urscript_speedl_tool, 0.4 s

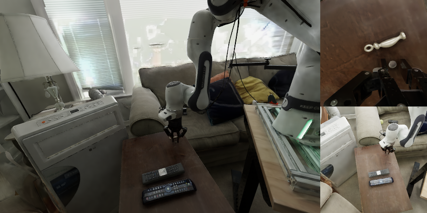R 51 513 609, 0 100 0, 97 0 -23, 22. Camera 529, -4 42 90, 100 8 0

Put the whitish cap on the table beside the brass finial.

speedl(in_tool([-0.001, -0.002, -0.179, 0.01, 0.00, 0.00]), a=5)
rq_move(189)
